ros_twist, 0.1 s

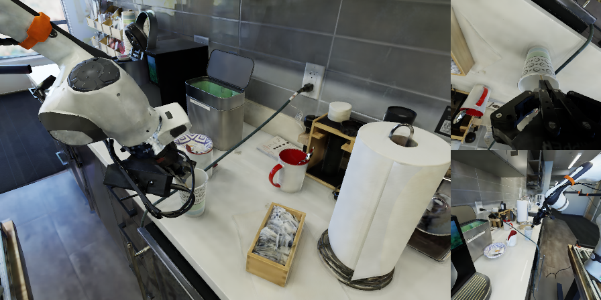R 491 -107 139, 45 17 -88, -50 86 -9, 5. Camera 249 -579 555, 52 66 -54, 79 -62 1

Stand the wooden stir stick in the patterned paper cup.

twist: {linear: {x: 0.009, y: -0.004, z: -0.001}, angular: {x: -0.03, y: -0.01, z: 0.00}}
gripper: {position: 0.005}
